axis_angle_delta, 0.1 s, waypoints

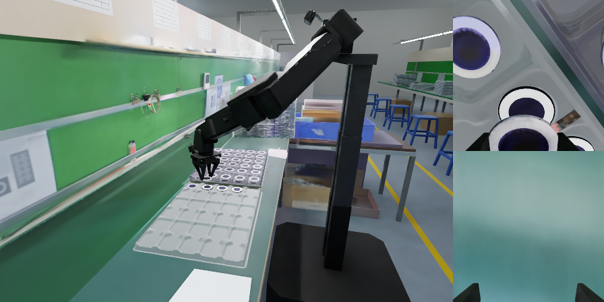R 385 -245 125, 26 5 -96, 18 -98 -1, 57. L 438 345 62, 1 1 -100, -57 -82 -2, 38. Camera 113 1248 472, 25 -92 -31, -97 -26 0

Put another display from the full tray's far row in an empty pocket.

right position: 0.0 0.1 0.0; rotation: -0.72 0.69 0.08 0.9; gripper: 5.7
left position: -3.9 3.1 0.0; rotation: -0.38 -0.03 0.93 1.4; gripper: 3.5
